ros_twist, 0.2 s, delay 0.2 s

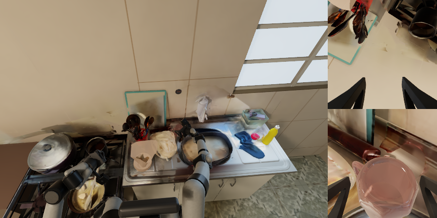R 667 -214 181, 65 63 -43, 69 -72 0, 89. L 284 262 508, 78 -2 -63, -31 86 -41, 47. Camera -129 -46 1221, 70 -4 -71, -8 -100 -2

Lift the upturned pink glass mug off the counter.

right_twist: {linear: {x: 0.000, y: 0.000, z: 0.000}, angular: {x: 0.00, y: 0.00, z: 0.00}}
right_gripper: {position: 0.049}
left_twist: {linear: {x: 0.000, y: 0.000, z: 0.000}, angular: {x: 0.00, y: 0.00, z: 0.00}}
left_gripper: {position: 0.048}
